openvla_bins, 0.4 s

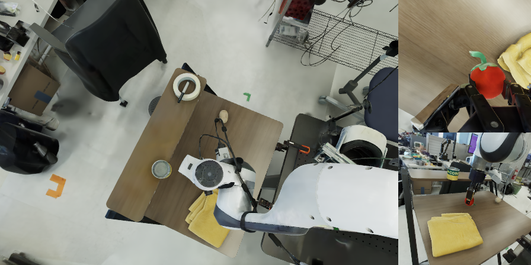R 16 183 861, -2 23 97, 27 94 -22, 39. Camera 949, 0 -22 -97

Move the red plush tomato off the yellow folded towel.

100 142 131 128 134 149 0
